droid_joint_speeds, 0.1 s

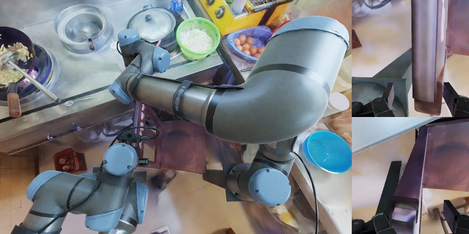R joints -35 -121 -90 -71 108 54, 385 158 80, -36 1 -93, -3 -100 0, 65. L joints -103 -32 -156 -83 100 -12, 96 192 83, 1 17 -99, -3 -98 -17, 65. Camera 68 12 765, 32 -2 -95, -3 -100 2

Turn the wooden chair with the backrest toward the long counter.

[-0.01, 0.03, -0.05, 0.06, -0.02, 0.06, 0.27, 0.09, 0.05, -0.01, -0.01, 0.00, 0.14, 0.27]
